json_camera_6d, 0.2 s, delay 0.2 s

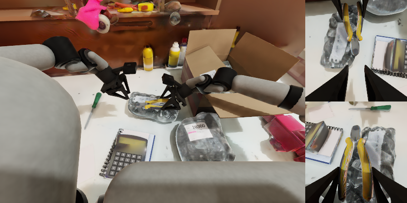R 45 7 551, -76 48 44, -4 -71 70, 61. L -105 -28 503, 51 60 62, -3 73 -68, 31. Base. Camera 517, 0 -70 -72
{"right": {"position": [0.045, 0.007, 0.551], "rotation": [-0.645, -0.517, -0.563, -0.045, -0.710, 0.702], "gripper": 0.061}, "left": {"position": [-0.105, -0.028, 0.503], "rotation": [0.862, -0.326, -0.389, -0.033, 0.729, -0.683], "gripper": 0.031}, "base": [0.000, 0.000, 0.000]}

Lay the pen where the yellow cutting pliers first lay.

{"right": {"position": [0.046, 0.007, 0.551], "rotation": [-0.645, -0.517, -0.563, -0.044, -0.710, 0.703], "gripper": 0.030}, "left": {"position": [-0.150, -0.021, 0.491], "rotation": [0.887, -0.186, -0.424, -0.140, 0.765, -0.629], "gripper": 0.032}, "base": [0.000, 0.000, 0.000]}
